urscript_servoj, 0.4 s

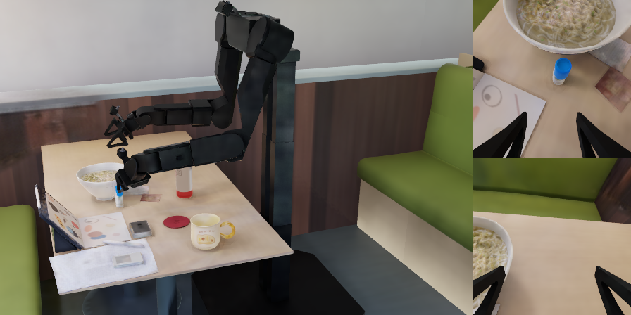R joints -6 8 0 -87 1 1 35, 613 -270 177, 85 -9 -52, -1 -99 16, 99. L joints 27 -12 -24 58 10 -50 -34, 594 69 104, 28 -59 -75, -90 -44 1, 54. Torso joints 0. Base. Camera 792 1915 879, -29 -89 -34, -95 31 0
servoj([-0.1105, 0.1424, -0.0041, -1.5103, 0.0191, 0.0113, 0.6053]) # right
rq_move(2) # right
servoj([0.4697, -0.2151, -0.4127, 1.0185, 0.1780, -0.8748, -0.5994]) # left
rq_move(117) # left
set_torso([0.000])
set_base([0.000, 0.000, 0.0000])

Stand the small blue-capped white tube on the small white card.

servoj([0.4777, -0.2057, -0.4334, 1.0109, 0.1582, -0.8858, -0.5731]) # left
rq_move(116) # left
set_base([0.000, 0.000, -0.0001])
